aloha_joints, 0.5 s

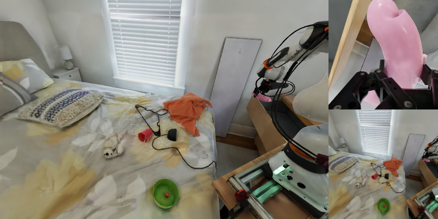R joints -50 43 4 -96 3 151 -38, 510 -525 154, 19 -10 -98, 22 97 -5, 57. Camera -63 657 667, 75 -36 -56, -42 -91 3
[-0.880, 0.752, 0.074, -1.673, 0.046, 2.637, -0.658, 0.64]

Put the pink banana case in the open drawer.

[-1.151, 0.795, 0.019, -1.640, 0.095, 2.615, -0.724, 0.20]
